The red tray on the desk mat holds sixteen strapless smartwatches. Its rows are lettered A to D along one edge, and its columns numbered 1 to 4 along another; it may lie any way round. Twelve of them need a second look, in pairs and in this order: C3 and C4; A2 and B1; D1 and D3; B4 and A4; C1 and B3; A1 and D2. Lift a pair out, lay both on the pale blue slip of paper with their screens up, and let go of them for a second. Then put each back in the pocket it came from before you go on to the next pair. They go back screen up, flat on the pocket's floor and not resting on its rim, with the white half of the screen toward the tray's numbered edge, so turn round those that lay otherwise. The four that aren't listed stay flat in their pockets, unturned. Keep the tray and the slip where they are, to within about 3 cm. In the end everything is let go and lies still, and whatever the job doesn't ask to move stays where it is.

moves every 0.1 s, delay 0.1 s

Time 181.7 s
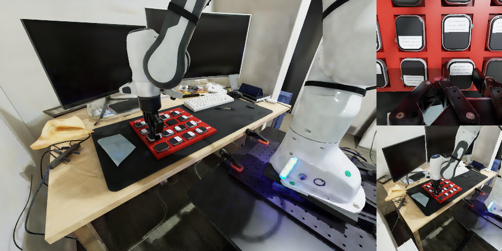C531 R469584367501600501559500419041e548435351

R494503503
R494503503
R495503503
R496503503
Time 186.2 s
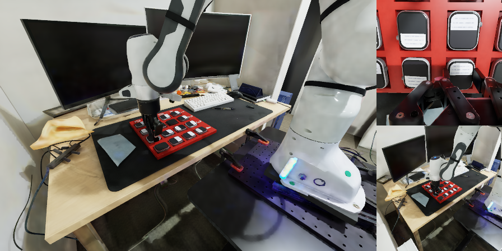C531 R467587368500600501561501420045e545437353

R501500499500500500506
R501500499
R501500499
R501500499
R501500500
R501500500
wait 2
R501494500
R501489500
R508481501
R516473503
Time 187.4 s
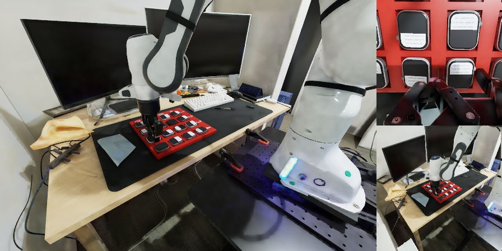C531 R467587368500600501561501420056e546437352

R530472505
R543473507
R552478508
R556482508499498498500
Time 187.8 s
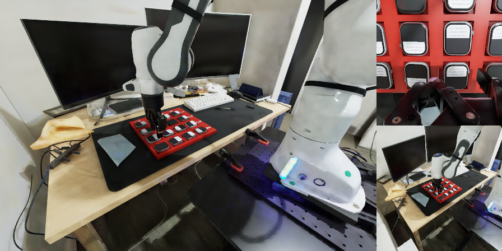C531 R472582370499600501559502420056e551433350

R557486508499498499500
R556489508
R554493508
R550496508
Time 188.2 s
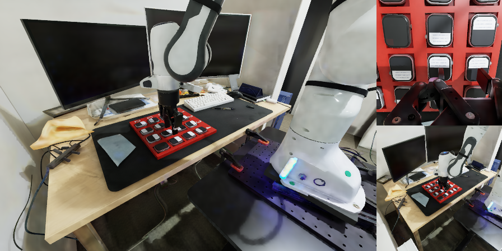C531 R486580372501600501559500419056e559429347

R539496506
R533498505
R527500505
R522500505
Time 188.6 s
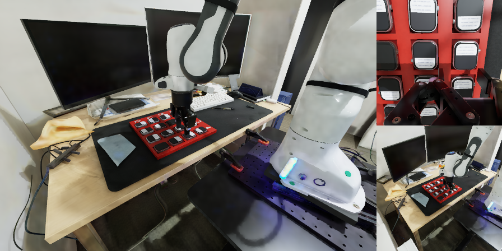C531 R497581373501600500559500420056e564427345

R518503506
R514504506
R511503506
R508505505
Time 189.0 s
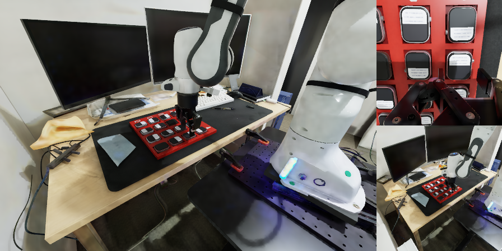C531 R501583373500600500559500419056e564427345

R506507505
R504507505500497500500
R503508505
R503508504
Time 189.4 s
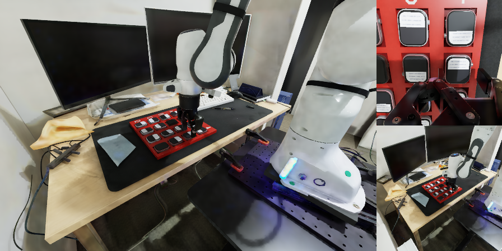C531 R503584373500600501560501420056e564427346

R502507504
R501506504
R501504504
R500503504
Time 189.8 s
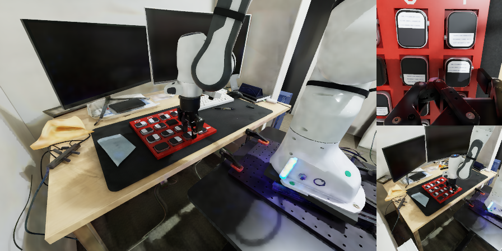C531 R503586373500600501561500421056e563428347

R500503504
R500502504
R500502504
R499501504
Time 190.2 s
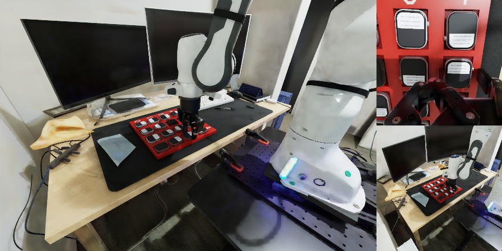C531 R503587373500600501561500421055e562428348

R499501504
R499501503
R499501503
R499501502
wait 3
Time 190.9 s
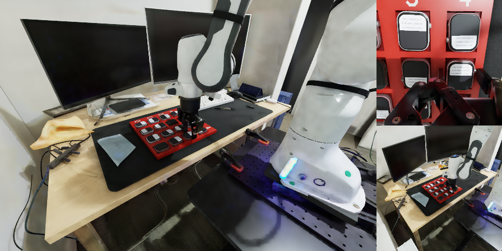C531 R503587374500600500561500421055e562428349

hold
hold
R500499499500500500472
R500499499500500500472
R500499499500500500476
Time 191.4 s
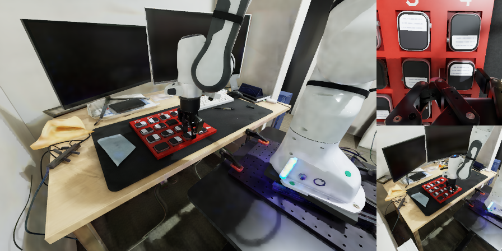C531 R503587374500600500561500421047e562428349

R500499499500500500486
R501499499500500500487
R501499499500500500487
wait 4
R501494500
R501488500
R493482497
R487476494
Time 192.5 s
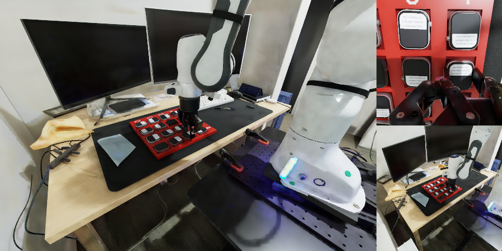C531 R502587374499600500560501420041e562428348

R476475488
R468476485
R462481482
R458486479
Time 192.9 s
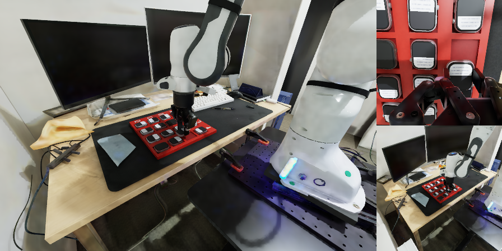C531 R495581372498600501561502421041e564427345

R457491478
R456496478499500497490
R455500479499500497490
R455503479499500497490
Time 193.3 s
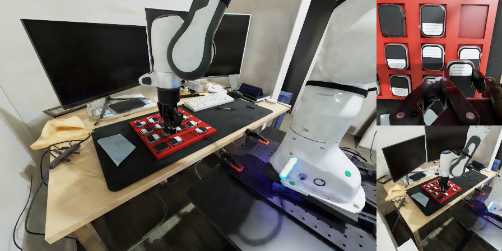C531 R483577366497600502561503421041e561428344

R454505480498500496490
R454506480499500496490
R453508480499500496490
R453509480499500497490
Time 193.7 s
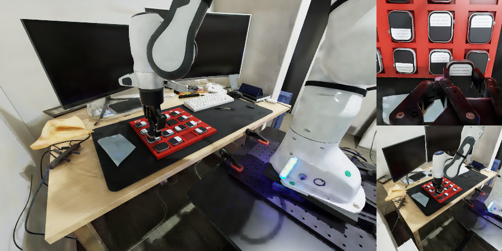C531 R470576361497600501561502421041e554431346

R453510480499500497490
R454512481500500496490
R454514482500500496490
R456515483500500496490
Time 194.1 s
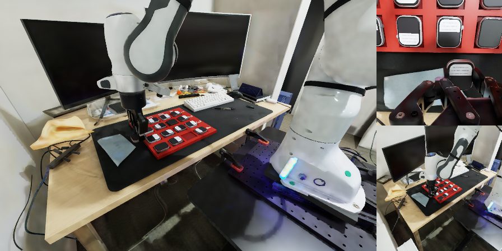C531 R458577356497600500561502421040e547435348

R467514488501500496490
R472516492501500496490
R477516494501500497490
R482514497501500497490
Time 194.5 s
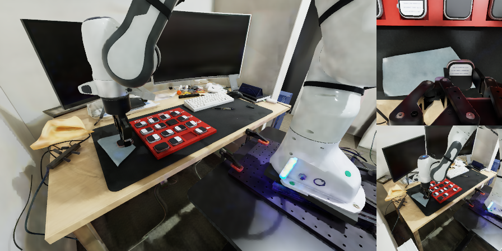C531 R446580350497600499561501421040e539440349

R486515498502500497490
R489515499502499496490
R492514500502499496490
R495514501502499497490
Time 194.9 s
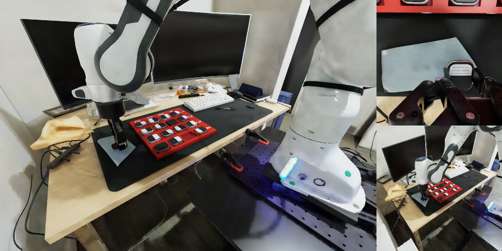C531 R442582349497600498561500421040e535444350

R497514502502500497490
R499513502502500497490
R499512502502500497490
R499512502502499498490
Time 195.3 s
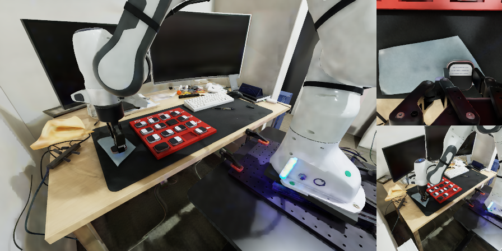C531 R441585349498600498561500421040e533445351

R499511502503499498490
R499510502503499498490
R498509502
R498508502
